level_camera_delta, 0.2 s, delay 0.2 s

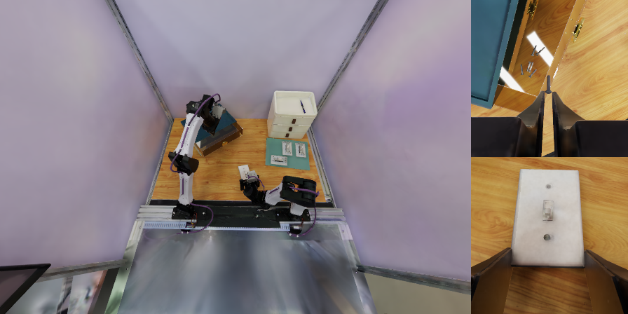R 72 927 371, -24 32 92, 97 -1 26, 70. L -136 701 577, 24 91 34, 83 0 -56, 5. Camera 954, 0 86 50, 100 0 0

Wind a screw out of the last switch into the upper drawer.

R500500500500500500486 L485541518500540503495
